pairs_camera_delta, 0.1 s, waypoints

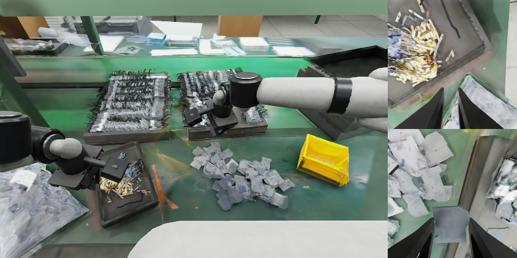R 76 0 628, -4 58 81, -31 -78 54, 37. L -247 135 469, 1 70 72, -17 71 -69, 15. Base. Camera 535, 0 -70 -72

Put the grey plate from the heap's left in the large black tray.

R: position x=+47 y=-60 z=+48 rotation rx=+2.9 ry=+4.9 rz=+5.8 grip=-17 | L: position x=+1 y=+0 z=+0 rotation rx=+0.1 ry=+0.7 rz=-0.2 grip=+1 | base forward=+0 left=+0 turn_left=-0.1
